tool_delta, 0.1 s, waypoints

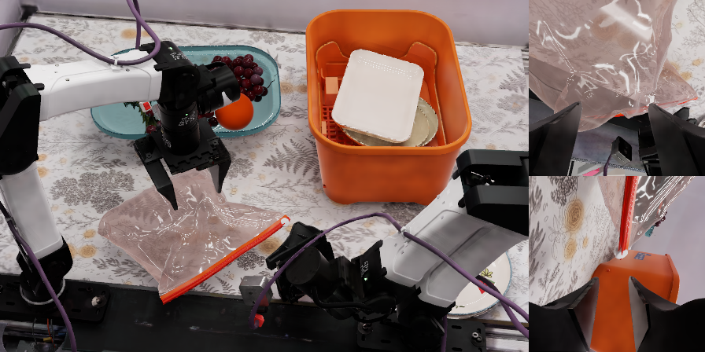R 53 1071 824, -49 37 78, -26 -92 28, 34. L -116 1010 871, -1 100 8, 89 -3 46, 70. Camera 1145, 0 74 67, 100 0 0

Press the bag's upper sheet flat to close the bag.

R500501500500501501499 L503489514505498495501
